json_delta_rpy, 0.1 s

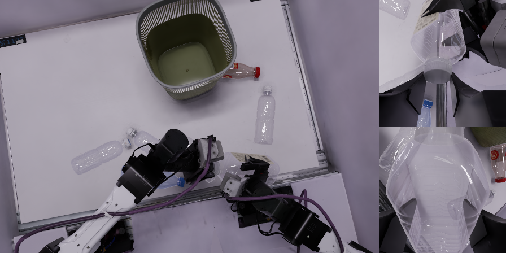R 145 -218 177, 63 42 -66, 77 -48 43, 72. L 168 -123 238, -24 -83 -51, -91 0 41, 38. Camera 226 -78 1030, 9 -1 -100, -20 -98 0

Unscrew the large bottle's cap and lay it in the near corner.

{"right": {"position": {"x": 0.2, "y": 0.5, "z": 0.5}, "grip": 0.66}, "left": {"position": {"x": 1.2, "y": 2.5, "z": 2.0}, "rotation": {"roll": 3.4, "pitch": 9.9, "yaw": 6.6}, "grip": 0.29}}
